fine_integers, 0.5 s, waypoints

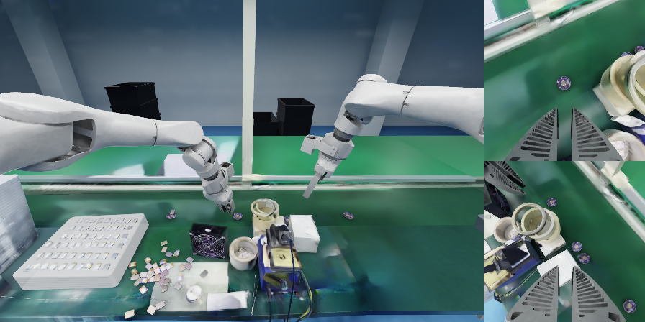R 470 -220 218, 15 22 -96, 82 -57 0, 23. L 491 84 112, 34 -17 -93, -49 -87 -1, 24. Base. Camera -123 27 652, 89 0 -46, 0 -100 0
46971,-22036,21776,-26580,-13860,-3563,2344,49070,8401,11201,29049,-7594,5756,2417,0,0,0

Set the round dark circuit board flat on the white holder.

46960,-22052,21784,-26564,-13866,-3587,2336,54231,5946,5123,28506,-6861,7324,2549,-19,28,0
